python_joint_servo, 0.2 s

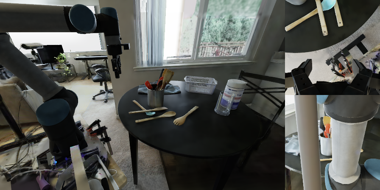R joints -204 -117 118 -93 -90 16, 335 -6 325, 3 -1 -100, -64 -77 -1, 71. Camera 7 -570 509, 60 67 -45, 73 -68 -3
arm.servo_j([-3.565, -2.037, 2.052, -1.615, -1.574, 0.274])
arm.gripper.move(0.071)

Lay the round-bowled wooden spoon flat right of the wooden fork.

arm.servo_j([-3.631, -2.013, 2.260, -2.013, -1.572, 0.094])
arm.gripper.move(0.042)
